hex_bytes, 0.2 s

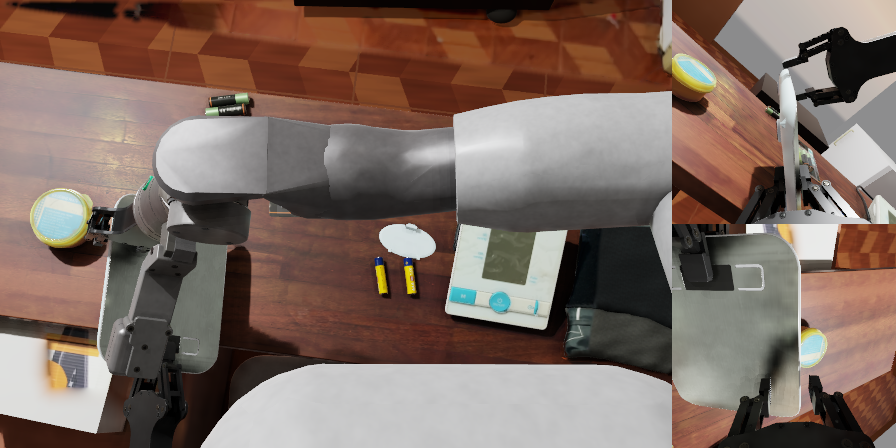R -214 739 171, -50 87 4, -86 -50 6, 36. L -182 792 65, 4 2 100, 67 -74 -1, 14. Camera 878, 0 97 25, 100 0 0

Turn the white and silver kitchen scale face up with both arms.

7F07C78B67178067F77F47A27B38137EE80F5CBFFF
